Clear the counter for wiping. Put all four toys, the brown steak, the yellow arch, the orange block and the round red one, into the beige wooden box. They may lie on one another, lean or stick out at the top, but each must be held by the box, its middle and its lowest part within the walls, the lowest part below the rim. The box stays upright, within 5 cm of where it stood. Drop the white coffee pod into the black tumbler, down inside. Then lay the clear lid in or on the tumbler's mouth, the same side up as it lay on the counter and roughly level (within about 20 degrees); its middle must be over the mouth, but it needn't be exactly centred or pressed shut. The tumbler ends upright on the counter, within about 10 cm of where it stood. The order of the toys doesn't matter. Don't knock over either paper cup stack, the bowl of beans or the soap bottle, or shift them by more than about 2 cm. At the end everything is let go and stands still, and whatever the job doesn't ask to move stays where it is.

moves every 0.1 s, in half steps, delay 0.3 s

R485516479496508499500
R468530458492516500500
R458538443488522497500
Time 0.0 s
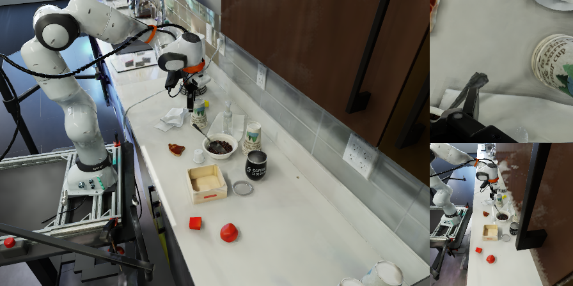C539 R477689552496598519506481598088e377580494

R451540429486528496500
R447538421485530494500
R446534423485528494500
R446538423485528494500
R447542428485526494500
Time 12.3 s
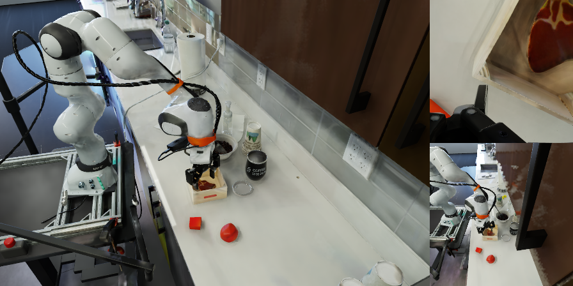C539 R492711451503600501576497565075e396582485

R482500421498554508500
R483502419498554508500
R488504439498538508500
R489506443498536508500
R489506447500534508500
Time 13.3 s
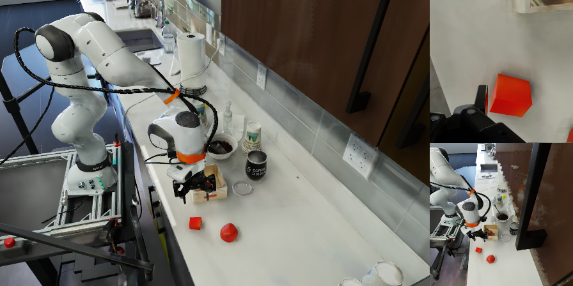C539 R486710429503600500599497516075e397583481

R496504468500520506500
R496504470500520506500
R496506470500518506500
R495506472500516506500
R496506476502512507500
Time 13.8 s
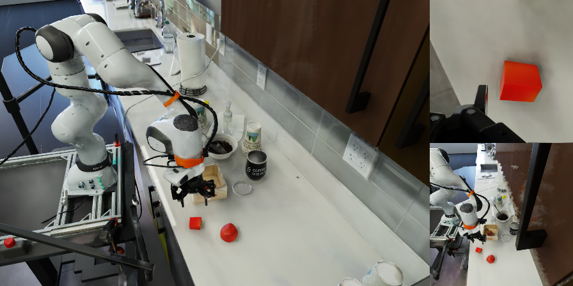C539 R485710425503600500600497505075e397583480

R499504481502510507500
R500504485502508507500
R501504488500506506500
R499504489500504506500
R499504489500504506500
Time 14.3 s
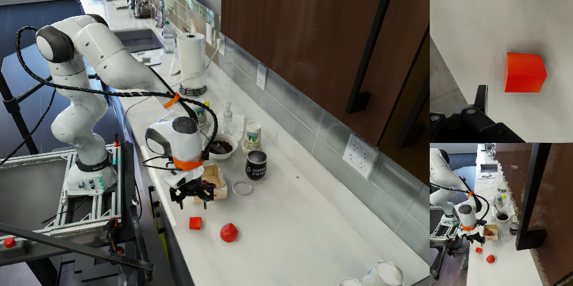C539 R484710422503600500600497499075e398583479

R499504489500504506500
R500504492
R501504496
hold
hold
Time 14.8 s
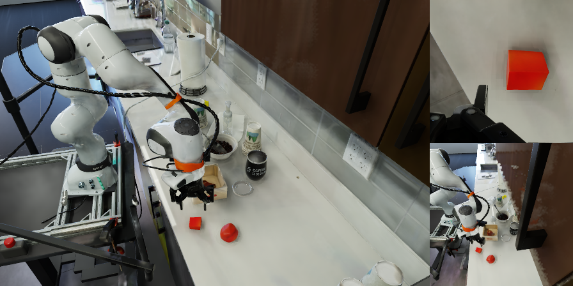C539 R484711421501600501600499496075e399584479

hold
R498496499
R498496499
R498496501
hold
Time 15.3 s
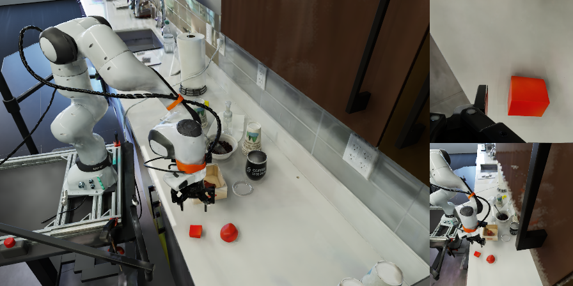C539 R484711421500600500600500496075e401584479

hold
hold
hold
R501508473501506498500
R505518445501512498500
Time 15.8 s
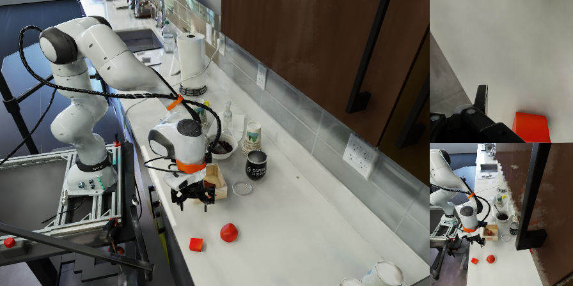C539 R484711421499600500600501496075e401584478

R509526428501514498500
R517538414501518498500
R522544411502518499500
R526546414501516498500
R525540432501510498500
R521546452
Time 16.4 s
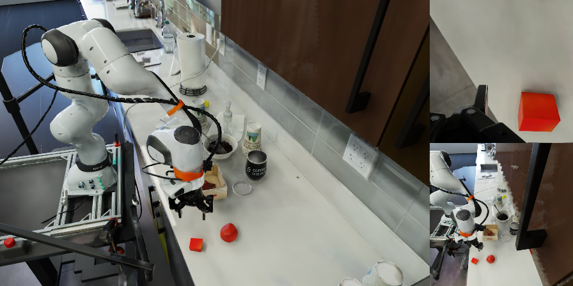C539 R483712412500600500599500488075e404586476

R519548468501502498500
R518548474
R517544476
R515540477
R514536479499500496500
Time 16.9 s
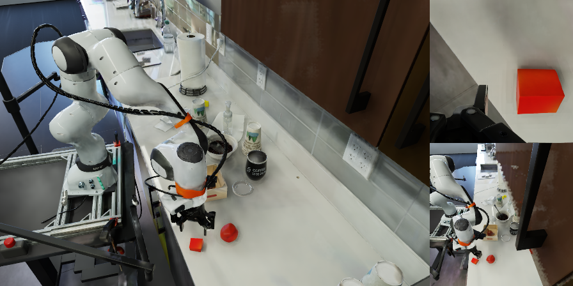C539 R485719403498600501598502481075e411590471

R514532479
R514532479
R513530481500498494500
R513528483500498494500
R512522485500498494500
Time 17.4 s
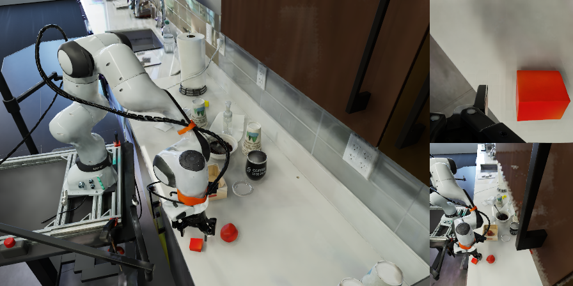C539 R485724402498600501598503480075e415592470

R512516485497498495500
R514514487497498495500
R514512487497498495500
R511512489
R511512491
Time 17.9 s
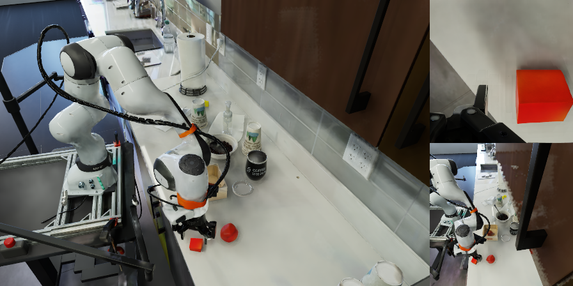C539 R485726401498600501598502479075e417593469

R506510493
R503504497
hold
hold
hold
